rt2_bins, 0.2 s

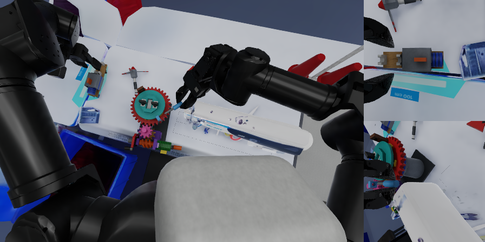R 343 112 215, -35 33 -88, -70 -72 0, 16. L 447 564 104, 4 0 -100, -3 100 0, 55. Camera 149 58 863, 20 5 -98, 24 -97 0

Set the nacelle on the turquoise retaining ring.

0 128 128 128 128 128 128 255 127 127 122 128 128 130 68
